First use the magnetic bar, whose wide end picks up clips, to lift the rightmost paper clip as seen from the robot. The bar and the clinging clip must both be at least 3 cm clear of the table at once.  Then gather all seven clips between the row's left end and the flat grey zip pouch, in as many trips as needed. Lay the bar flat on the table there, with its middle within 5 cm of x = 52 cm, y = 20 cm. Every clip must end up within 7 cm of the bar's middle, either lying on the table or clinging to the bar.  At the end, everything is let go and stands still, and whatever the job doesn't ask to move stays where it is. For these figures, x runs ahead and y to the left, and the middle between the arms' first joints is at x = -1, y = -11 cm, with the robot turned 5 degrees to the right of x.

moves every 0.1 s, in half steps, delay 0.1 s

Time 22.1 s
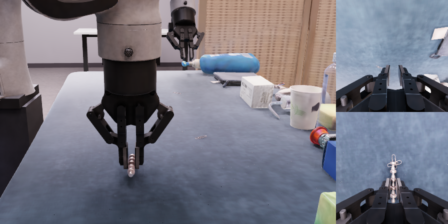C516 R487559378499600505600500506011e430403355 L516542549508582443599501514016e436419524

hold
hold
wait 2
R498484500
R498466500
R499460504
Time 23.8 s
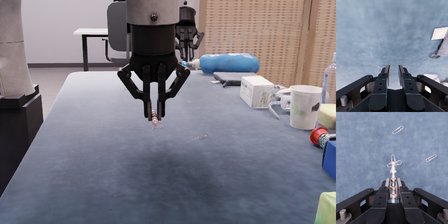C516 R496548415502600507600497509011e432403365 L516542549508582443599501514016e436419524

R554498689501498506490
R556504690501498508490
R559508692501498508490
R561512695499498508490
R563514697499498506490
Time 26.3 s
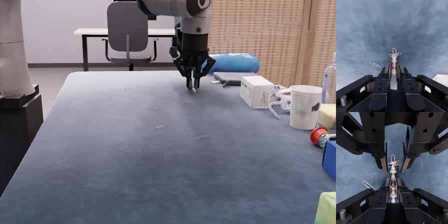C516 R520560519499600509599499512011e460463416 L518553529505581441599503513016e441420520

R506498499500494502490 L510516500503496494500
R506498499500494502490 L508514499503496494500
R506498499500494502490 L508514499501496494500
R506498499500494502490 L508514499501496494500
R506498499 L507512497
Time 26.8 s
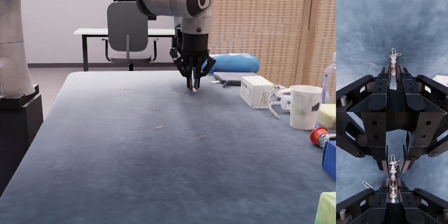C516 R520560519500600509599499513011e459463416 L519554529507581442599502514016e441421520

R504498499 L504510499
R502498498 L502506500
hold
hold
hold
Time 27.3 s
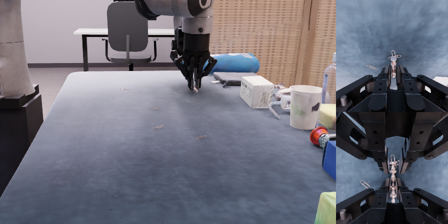C516 R521560519499600509599499515011e459464417 L519556529509581442599500515016e442421520

R496498499
R496498499
R496498499
R496498499
R496498499 L501502496
R496498499 L501504494
R496498499 L501510496
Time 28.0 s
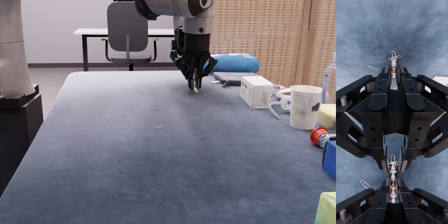C516 R521560519499600509599500514011e459464417 L519556529509581442599500515016e441421520

R496498499 L500514498
R496498499 L500518500
R496498499 L500520500
R496498499 L502522500
L502522500
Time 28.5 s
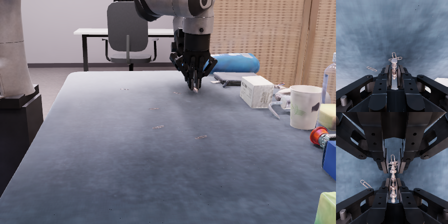C516 R521560519499600509599500514011e459464416 L519558528509581442599500515016e442422521

L504520501
L504520503
L506514503
L506510503
L508506503
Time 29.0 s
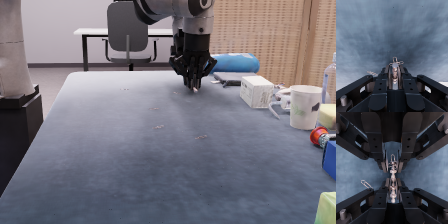C516 R521560519498600509599501514011e460464416 L518560528508581442599500515016e443423521

L508504503
L508504503
L508504503
L508504503
L506504503
L504504501
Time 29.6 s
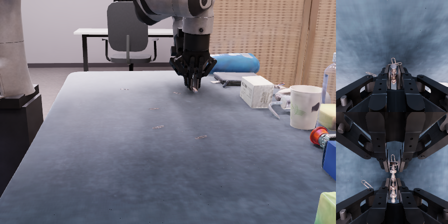C516 R521560519498600509599501514011e460464416 L519561528509581442599500515016e443424522

hold
L500504500
L500508500
L500508500
L502510500
L500510500
L500510500
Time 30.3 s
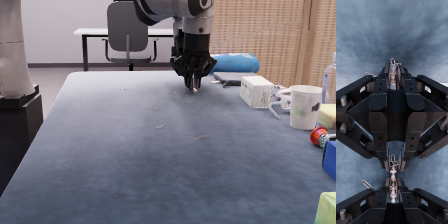C516 R521560519498600510599501515011e460464416 L519561528509581442599500515016e444424522

L500510500
L500510500
L500508500
L500508500
L500508500
L500508500
R502490502 L500508500
R503480505 L500508500
R503470507 L500508500
R503462509 L500508500
R501458506 L500510500
R499460504 L498508500
R499466492 L496508499
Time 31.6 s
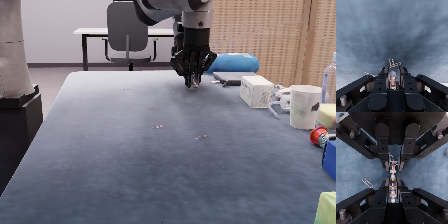C516 R521556519500600510599499515011e459461416 L520561529509581442599499515016e444424522

R501474482 L496508499
R505480456 L496496499
R509484435 L496484499
R508484437 L494464501
R505480448 L491446505
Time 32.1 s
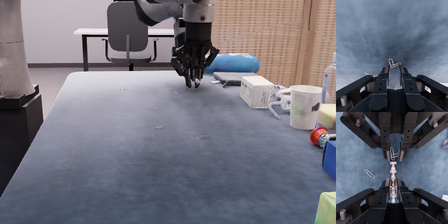C516 R522552513500600507599499515011e460456412 L520561529509581442599499515016e444424522

R499478445 L483416517
R494476440504498503490 L473392530
R494478414 L466392535
R494476390 L460402534499502508500
R495478361504496501490 L460430520499502508500
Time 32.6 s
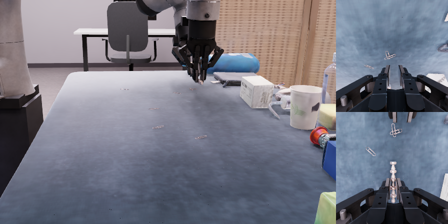C516 R523550498499600506599500515011e462444400 L521549534512581443599496515016e440420520

R492478339502496500490 L464454506498502510500
R488478326502494500490 L468472497498502510500
R485478323502494500490 L469478493498502510500
R482480327502494498490 L471478493498500510500
R483480331502494498490 L471478493498500510500
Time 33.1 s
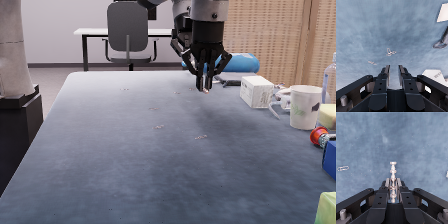C516 R523550468498600504599502517011e461430384 L520546536511581443599497515016e438418520

R485482335503494496490 L474478496499500508500
R488484338503494496490 L480482497
R492486351503494496490 L486488498
R496488366505494497490 L492494499
R500490391505494495490
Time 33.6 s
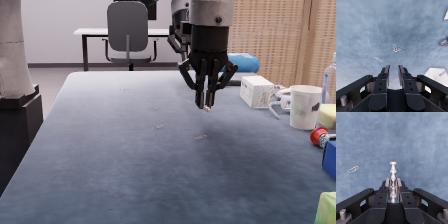C516 R520551433497600501598503519011e454418368 L517544535508581442599501515016e436416519

R503492409505494495490
R507494432505494495490 L502504500
R512496449505494495490 L504504501
R518498475505494493490 L504504503
R524500492505494493490 L504504503
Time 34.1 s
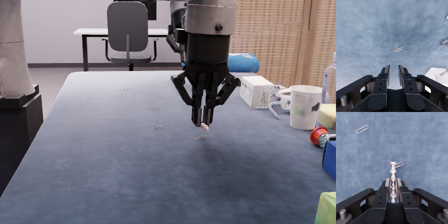C516 R517554411496600501598504521011e449414361 L516543535508581442599501515016e436415519

R527498507505496493490 L504504503
R530492513505496493490 L504504503
R532488517505496493490 L504504503
R534488518505496493490 L504504501
R534488518505496493490 L504504501
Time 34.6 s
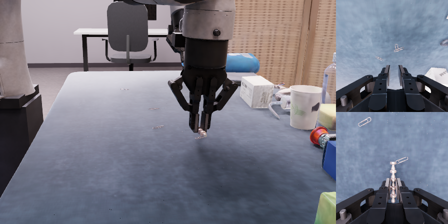C516 R516555410496600501598504521011e448414360 L516543535508581442599501515016e436415519

R534488518505496493490 L504504501
R530488515503496494490 L504504501
R526490512 L504504501
R519494509 L506502501
R509500510 L506502503
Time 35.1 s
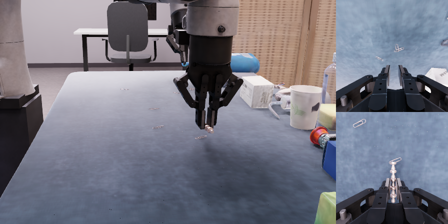C516 R520553411499600503597500523011e448414360 L516544535508581442599501515016e436416519

R501504508 L506500503
R497506506 L504500501
R497508504
R498506502
R498504500
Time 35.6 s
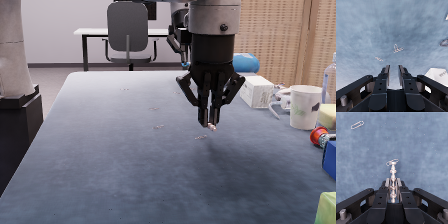C516 R520553412500600503597500523011e449414360 L516544535508581442599501515016e436416519

hold
hold
hold
hold
hold
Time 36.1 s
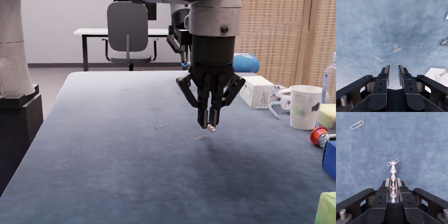C516 R520554412499600503597500523011e450415360 L516544535508581442599501515016e436416519

hold
R500504500
R502508498
R502514498
R502518498
R502522498
R504524499
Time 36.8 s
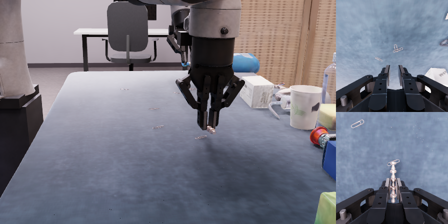C516 R520555412498600502597501524011e450415360 L516544535508581442599501515016e436416519

R504526501
R506524503
R506524503
R507522505
R508516503503504496490
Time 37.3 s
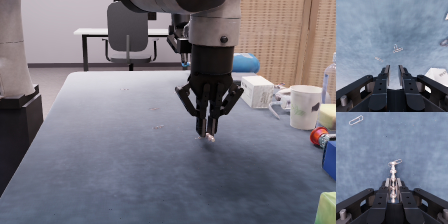C516 R520558411497600501597502525011e452417360 L516544535508581442599501515016e436416519

R509512506505504497490
R509508506505504495490
R507506505505504495490
R508506503503504494490
R506506503503504496490
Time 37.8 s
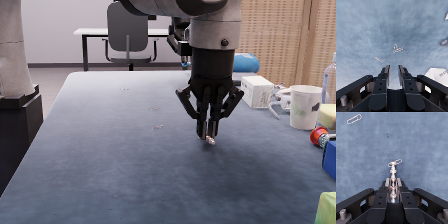C516 R520559412497600501597502524011e453418360 L516544535508581442599501515016e436416519

R504506503
R500504502
hold
hold
hold
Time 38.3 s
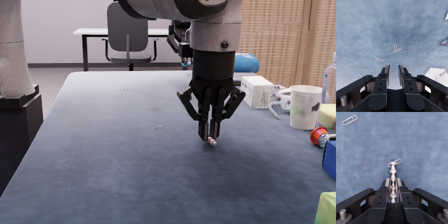C516 R521560412499600503597500523011e453418360 L516544535508581442599501515016e436416519

R498484500
R498466500
R487450506500504500490
R476434510500510500490
R435430528500520502490
R392434541500528502490
R362458552497532504490
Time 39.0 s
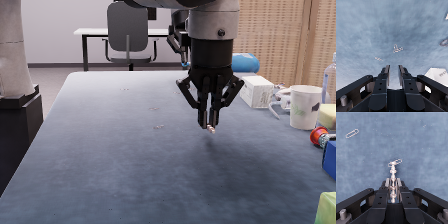C516 R519554417500600505599499517011e450415362 L516544535508581442599501515016e436416519

R349478554498534502490
R377502534496530499490
R410516518496524499490
R452510498496516499490
R482504487496508497490
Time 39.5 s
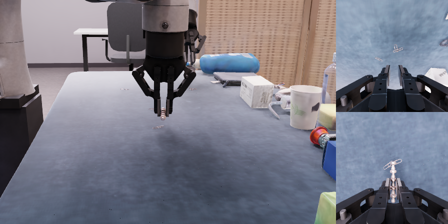C516 R498554428499600505600501500011e442409368 L516544535508581442599501515016e436416519

R497496483
R501492484
R496492487
R496492489
R495492491
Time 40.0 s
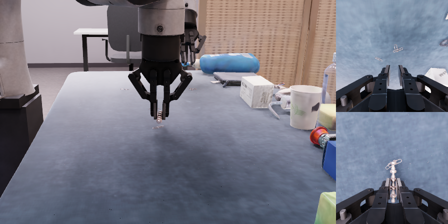C516 R497555427499600505600501497011e442409369 L516544535508581442599501515016e436416519

R495492493
R497494495
R498496498
hold
hold
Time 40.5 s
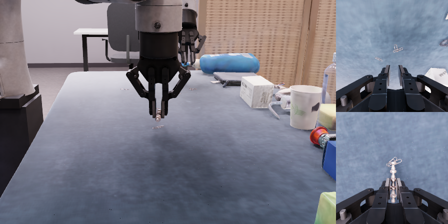C516 R496553426501600504600499497011e440407369 L516544535508581442599501515016e436416519

hold
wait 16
R501504504
R501510506
R501514504
R502518502
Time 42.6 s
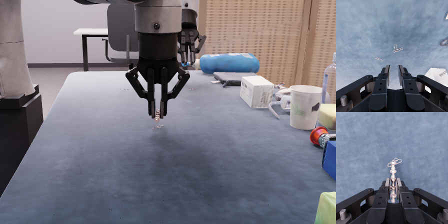C516 R496554427500600504600500497011e440408369 L516544535508581442599501515016e436416519

R504520499
R507522497
R507522497
R507522497
R507522497
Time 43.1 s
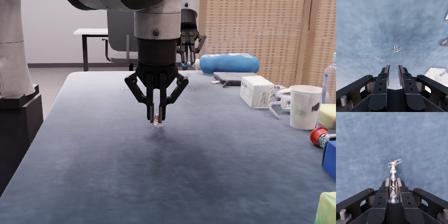C516 R495557427499600505600501497011e443409370 L516544535508581442599501515016e436416519

R509520495
R509516495
R509510495
R509506495
R507504495
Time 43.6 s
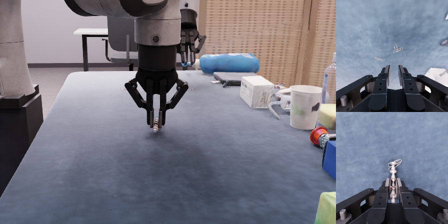C516 R495559427499600505600501497011e445411370 L516544535508581442599501515016e436416519

R507504495
R507504495
R507502497
R504502499
hold
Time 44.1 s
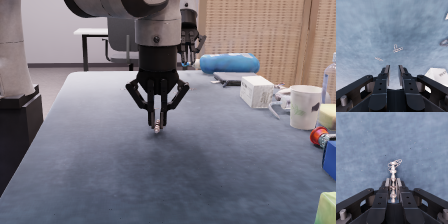C516 R496560427500600504600500497011e445411370 L516544535508581442599501515016e436416519

hold
R500484500
R498468500
R503456509
R504446513500498502490
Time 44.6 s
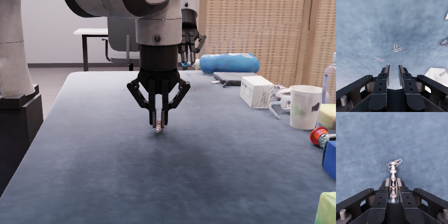C516 R497559428501600505600499497011e445411371 L516544535508581442599501515016e436416519

R515442541500494502490
R527442569498490502490
R543448619497488504490
R555458657499486504490
R562474691501486506490
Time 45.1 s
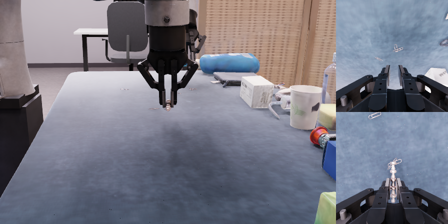C516 R504549443503600506600496501011e445412374 L516544535508581442599501515016e436416519

R565492705501488508490
R569510708500488510490
R575524705501488508490
R574536691501490508490
R570542678501492506490
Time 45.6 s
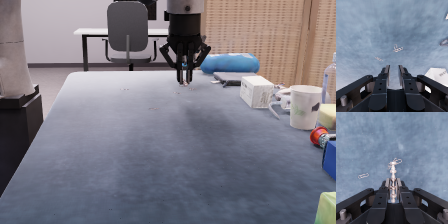C516 R512547477502600507600497509011e455424387 L516544535508581442599501515016e436416519

R558546650499492506490 L501506492
R550546628499494506490 L503510484
R538540591499494506490 L507524461
R528534563499494504490 L510536441
R523522534499494504490 L512544425498500500500
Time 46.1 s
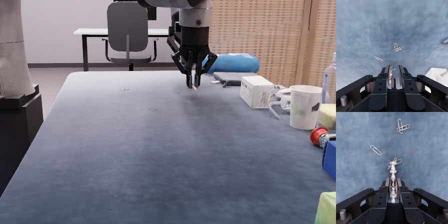C516 R520557503500600508599499512011e462446404 L517546531508581442599501515016e437416518

R517512517499494504490 L513550419
R513502506499494504490 L512550425
R510500502499494504490 L513550435
R506498501500494502490 L512542453
R504498501500494502490 L511534467
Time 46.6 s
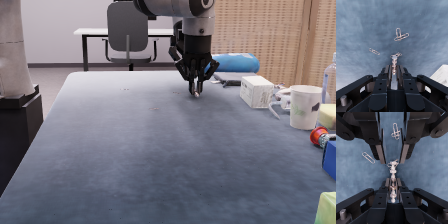C516 R521560505500600508599499512011e463452407 L518553517508581442599501515016e439416515

R502498500500494502490 L509524485
R502498500499494504490 L509516495
R502498500499494504490 L508512501
R502498500499494504490 L508512501
R502498500499494504490 L508512501
R502498500499494504490 L508512501
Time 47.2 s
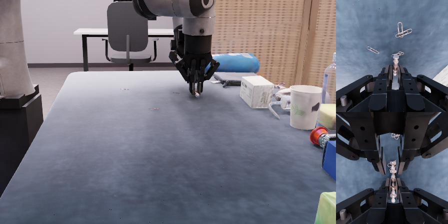C516 R522560505500600508599499513011e463452407 L518554515508581442599501515016e440417514

L508510501
L508508501
L510504502
R496498501 L510502502
R496498501 L508500501
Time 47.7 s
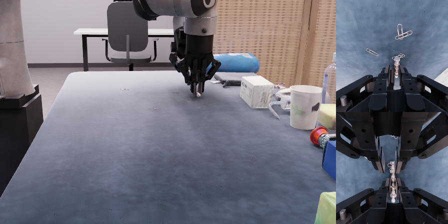C516 R522560505499600507599500515011e463453407 L519556515508581442599501515016e441418514

R496498501
R496498501
R496498501
R496498501 L496498499
R496498501 L496498499
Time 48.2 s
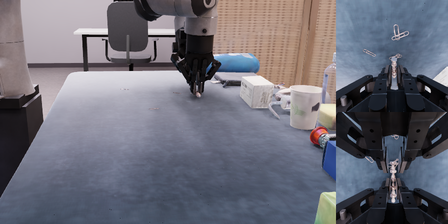C516 R522560505498600507599500515011e463453407 L520556515509581442599500515016e442419515

L496498499
L496498497
L496498497
L496498497
L496498497
L496498499
L496498499
L496498499
L496498499
L496502499
L496504499
L496510499
L498514500
